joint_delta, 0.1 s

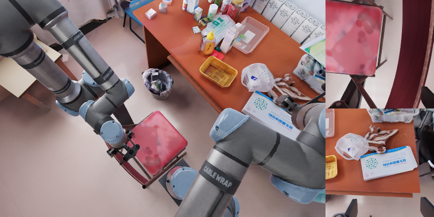R joints -72 -52 -112 -77 83 15, 371 -362 1219, 50 3 -87, 1 -100 -3, 88. L joints -173 -79 -147 -47 88 0, -108 13 821, -5 5 -100, -99 -13 4, 88. Camera -61 -237 1779, 23 27 -94, 76 -65 0

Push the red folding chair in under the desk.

L449492524495513474500
